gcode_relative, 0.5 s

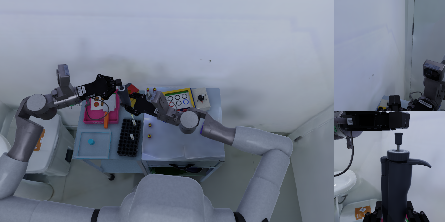R 435 164 311, 34 94 0, 94 -34 1, 38. L 442 168 437, 35 -94 0, -94 -35 0, 0. Camera 30 -1 1134, 40 1 -92, 2 -100 0

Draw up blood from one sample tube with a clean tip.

T1 G91 G1 X-0.7 Y1.0 Z-1.3 A0.0 B0.0 C0.0 S0.0
T2 G91 G1 X-0.2 Y-2.6 Z-1.0
